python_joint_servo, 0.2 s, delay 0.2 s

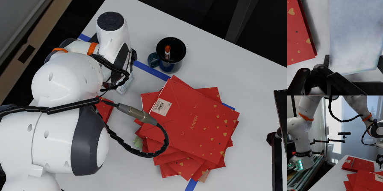R joints 6 30 -10 -113 5 144 114, 619 -39 77, 2 -2 -100, 86 -51 3, 82. Camera 50 -183 1251, 40 5 -91, 12 -99 0
arm.servo_j([0.112, 0.527, -0.172, -1.971, 0.090, 2.515, 1.990])
arm.gripper.move(0.082)

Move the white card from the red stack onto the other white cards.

arm.servo_j([0.089, 0.628, -0.155, -1.866, 0.131, 2.486, 2.007])
arm.gripper.move(0.041)
